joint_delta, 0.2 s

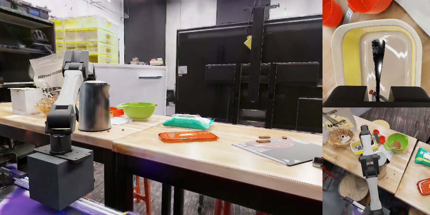R joints 35 142 129 -53 3 81, 452 355 44, 36 18 -91, -65 -65 -39, 5. Camera -469 -600 252, 88 45 -14, 46 -89 2

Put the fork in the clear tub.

R497505491527505502497
